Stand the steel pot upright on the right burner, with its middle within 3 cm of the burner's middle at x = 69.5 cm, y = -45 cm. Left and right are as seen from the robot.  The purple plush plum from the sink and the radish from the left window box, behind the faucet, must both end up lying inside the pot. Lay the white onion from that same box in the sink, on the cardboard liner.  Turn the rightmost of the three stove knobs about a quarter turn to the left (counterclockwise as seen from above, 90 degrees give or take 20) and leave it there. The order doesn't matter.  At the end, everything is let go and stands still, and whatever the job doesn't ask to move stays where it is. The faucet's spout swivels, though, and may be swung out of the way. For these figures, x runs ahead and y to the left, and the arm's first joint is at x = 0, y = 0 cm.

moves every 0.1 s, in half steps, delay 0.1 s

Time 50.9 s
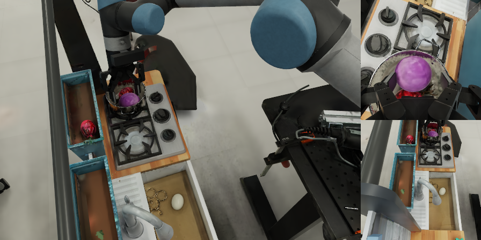C556 R457685396504590457415481452073

R507456500
R511442501
R522422506500500500512
R533414510500500500512
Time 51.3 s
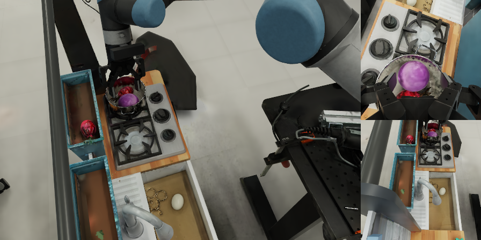C556 R459677396504590457415481451073

R543408513500500500512
R547408515
R541424511
R533440510
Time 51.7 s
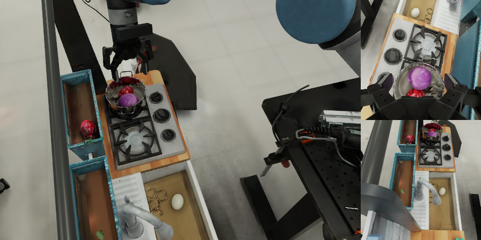C556 R466661398504590457415480452085

R519468505
R510484503
R503496500
R501496502
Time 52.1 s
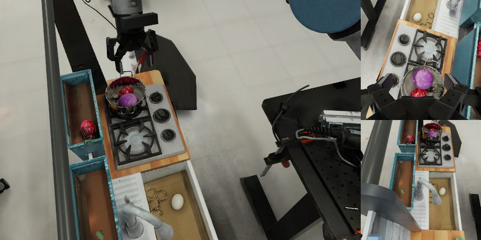C556 R468657399504590457415480452085

R501496502
hold
hold
hold
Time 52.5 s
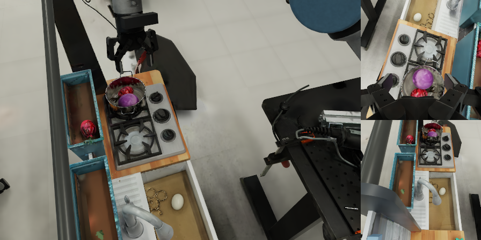C556 R468657399504590457415481451085

hold
hold
hold
hold
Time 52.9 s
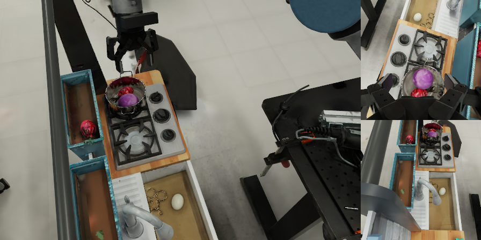C556 R468657399504590457415481451085

hold
hold
hold
hold
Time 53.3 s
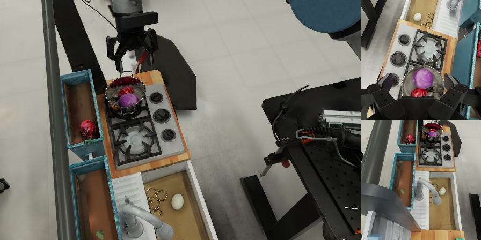C556 R468657399504590457415481451085

done
